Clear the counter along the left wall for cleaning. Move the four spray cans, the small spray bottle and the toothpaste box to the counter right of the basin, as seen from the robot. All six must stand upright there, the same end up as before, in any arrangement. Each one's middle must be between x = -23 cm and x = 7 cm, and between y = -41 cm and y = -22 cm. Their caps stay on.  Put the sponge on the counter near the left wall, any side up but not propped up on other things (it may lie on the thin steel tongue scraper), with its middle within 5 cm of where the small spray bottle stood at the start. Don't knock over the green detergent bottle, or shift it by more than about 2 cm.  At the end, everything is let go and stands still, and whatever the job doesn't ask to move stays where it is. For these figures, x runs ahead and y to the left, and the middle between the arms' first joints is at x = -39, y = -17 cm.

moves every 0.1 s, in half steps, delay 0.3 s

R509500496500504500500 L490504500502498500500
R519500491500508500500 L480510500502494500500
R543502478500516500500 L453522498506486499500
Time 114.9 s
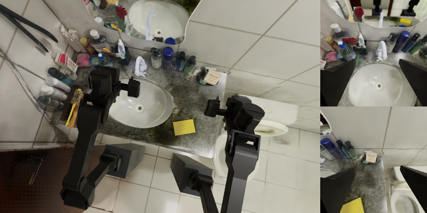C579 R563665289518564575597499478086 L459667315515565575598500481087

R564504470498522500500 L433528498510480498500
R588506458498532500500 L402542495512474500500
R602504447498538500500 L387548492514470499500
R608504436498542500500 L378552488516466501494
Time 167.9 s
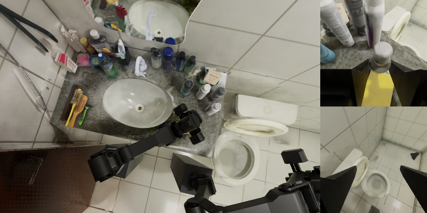C579 R627665223573566518525499403086 L545715274563571532545500411030

L531542492
L518540499
L507532503
L502524502
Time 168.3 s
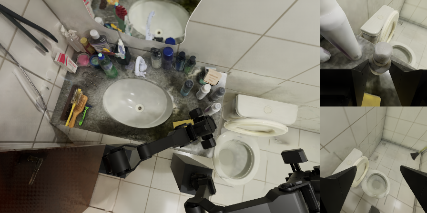C579 R627665223573566518525499403086 L559719269566571525536500407030

L500512500500500500525
L500504500500500500525
L500500500500500500523
hold
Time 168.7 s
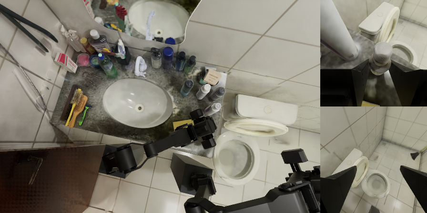C579 R627665223573566518525499403086 L561726269566571524535500406030

hold
hold
hold
L491492497
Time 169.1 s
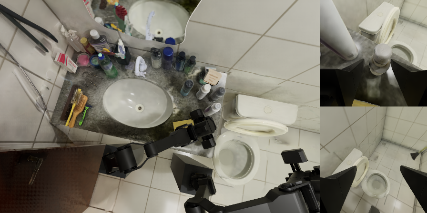C579 R627665223573566518525499403086 L561726269566571525535500406053

L485482495
L461462489
L442448484
L422446498502492498500
L413452512501486496500
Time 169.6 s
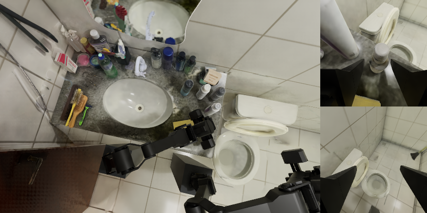C579 R627665223573566518525499403086 L558723268566571525535500406053

L394460533503476493500
L383462550503470491500
L375468559504468491500
L375466561506466491500
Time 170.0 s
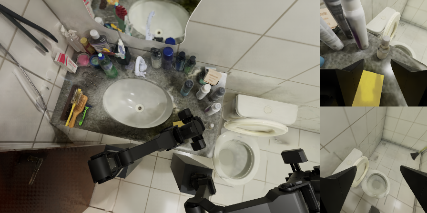C579 R627665223573566518525499403086 L543712269566569530541500409053

L375468561506466491500
L375470563508464490500
L378478569509462492500
L381484570509462492500
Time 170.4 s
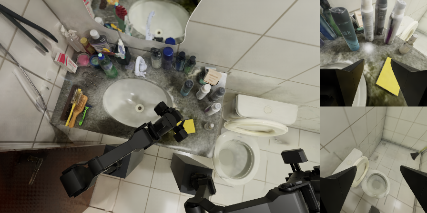C579 R627665223573566518525499403086 L518705281562563547561500421053

L383490574511460492500
L385494574513458492500
L384498566515456491506
L378498559515456493506
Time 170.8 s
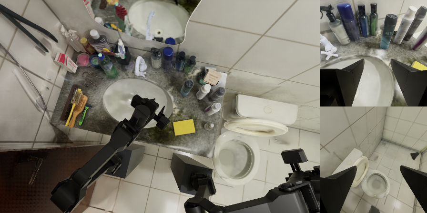C579 R627665223573566518525499403086 L494700295550556566580500440053

L373498549515456495509
L369498542513456496506
L366498536513456496509
L366498532516458497500
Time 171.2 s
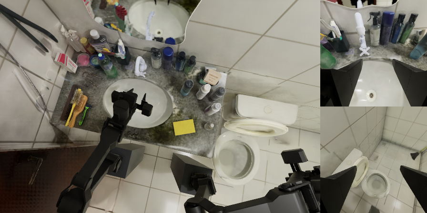C579 R627665223573566518525499403086 L470700308530547583594500466060

L365500530516460499500
L365500530514460499500
L364500533513460502500
L364500535511460502500
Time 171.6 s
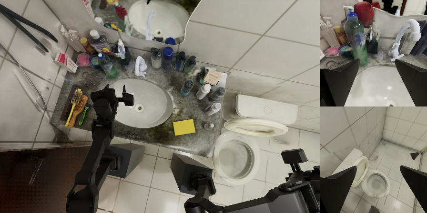C579 R627665223573566518525499403086 L443699316503537593600500497071

L368500546509460503500
L371504554509460503500
L382506558505464503500
L393506558503466504500
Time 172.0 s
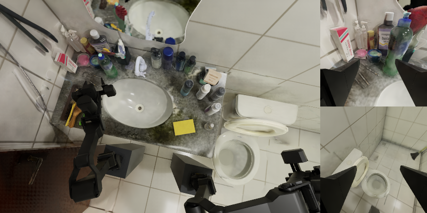C579 R627665223573566518525499403086 L419699322481530593598499521071

L416506550502474502500
L432506541502478502500
L454506527500486500500
L473502519500492500500
